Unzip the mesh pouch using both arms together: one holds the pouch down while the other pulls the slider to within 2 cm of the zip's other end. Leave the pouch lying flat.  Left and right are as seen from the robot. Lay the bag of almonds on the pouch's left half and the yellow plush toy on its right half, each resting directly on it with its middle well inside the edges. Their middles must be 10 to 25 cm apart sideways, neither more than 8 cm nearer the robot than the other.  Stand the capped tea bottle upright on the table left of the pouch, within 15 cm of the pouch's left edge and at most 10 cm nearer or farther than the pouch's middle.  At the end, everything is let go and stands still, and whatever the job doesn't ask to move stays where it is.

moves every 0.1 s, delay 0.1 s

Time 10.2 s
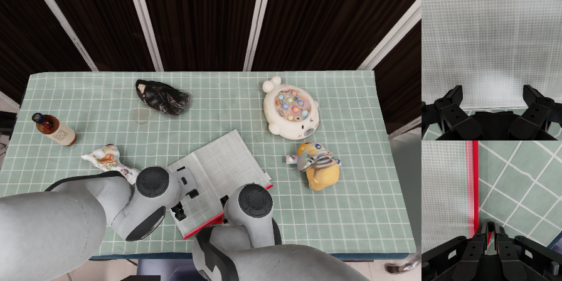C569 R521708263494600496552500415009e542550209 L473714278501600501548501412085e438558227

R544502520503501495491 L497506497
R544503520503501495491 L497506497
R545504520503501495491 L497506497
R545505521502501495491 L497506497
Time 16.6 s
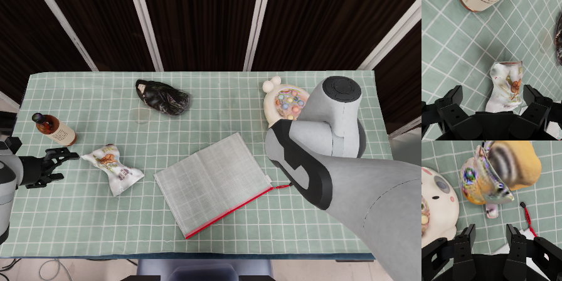C569 R571681312507600498485499401044e552552216 L396686301538587531567452556085e418551211

R502497499 L513487509504499496500
R501497499 L511488508504500497500
R501497498 L508490505503501499500
R501497498 L505492501
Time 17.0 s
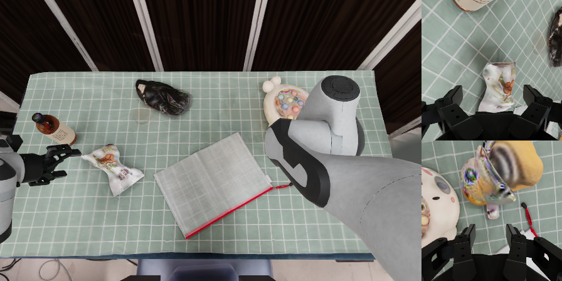C569 R571682312508600498485499401044e551553217 L398685303540586533564448557085e418551211

R501497498 L502494499
R501497498 L501496497
R501497498 L500499496
R501497498 L500501495
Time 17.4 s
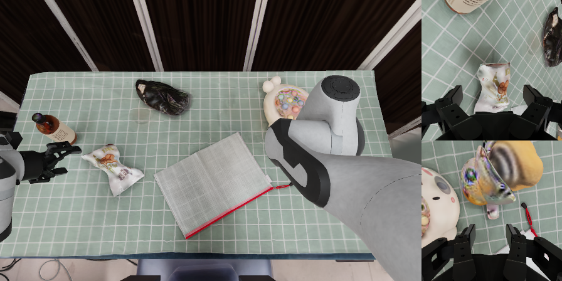C569 R571682312508600498485499401044e551553217 L399683304540585534565447555085e418550210

R500497498 L500502494
R500498498 L500502495
R499499498 L499501497
R499500497 L498500499
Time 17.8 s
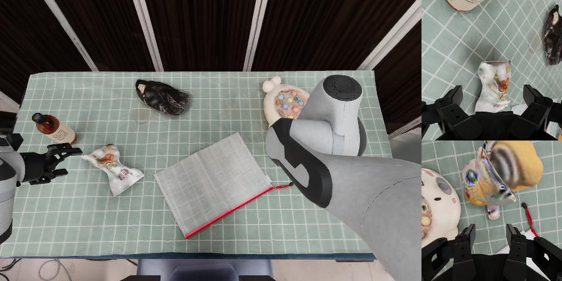C569 R571681313507600498484500401044e552553217 L400683303541585533565447555085e418550210

R499501497 L498500500
R500501497 L498500500
R500501498 L498500500
hold
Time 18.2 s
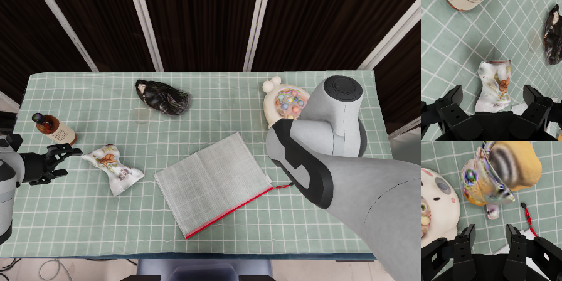C569 R571681312507600498484499401044e552552216 L400683303540585534565447555085e418550209

hold
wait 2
R501517499 L504513504500499500500
R502534498500498500500 L509526507
R503550498 L515539512499498500500
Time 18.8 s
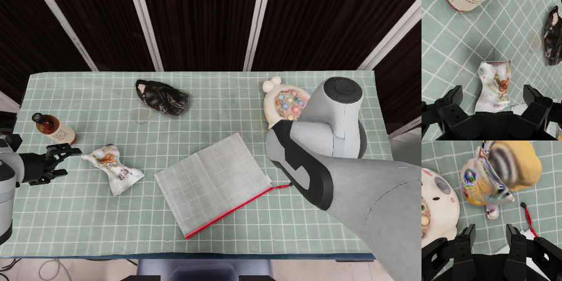C569 R571682312507600499484500401044e552553217 L400683303541584535564447555085e418550210

R505562500 L520550516
R505559503 L519549517
R505552506 L516544519
R503542508 L510534520
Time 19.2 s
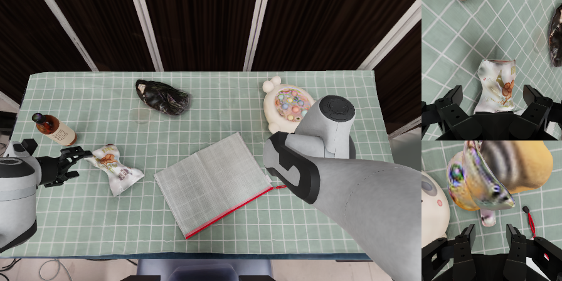C569 R572694309506600500485501401044e550555222 L405693304540584535563446556085e418553217

R502533509 L506527521
R501528510 L505524520
R501527511 L506523519
R502528511 L507523518
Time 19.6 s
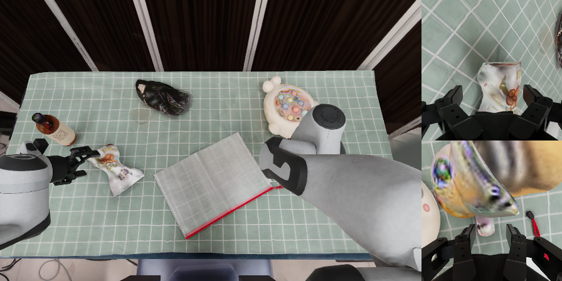C569 R573702308507600500485501401044e549558229 L407698306540585535563447556085e417555223

R502529511 L508524517
R502525511 L507521516
R501521511 L505517514
R500516511 L503514513
